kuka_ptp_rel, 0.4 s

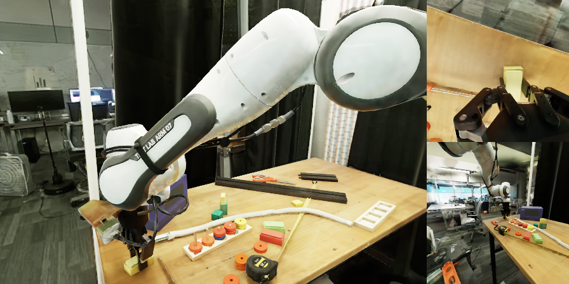R joints 26 39 -5 -91 3 131 108, 646 269 17, 0 1 -100, 100 5 0, 32. Camera 129 478 448, 72 -66 -24, -68 -73 -3

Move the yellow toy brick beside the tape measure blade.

PTP_REL {A1 -1.21, A2 -8.26, A3 0.11, A4 -5.21, A5 -1.05, A6 -2.72, A7 -8.39}
GRIP(0.1)
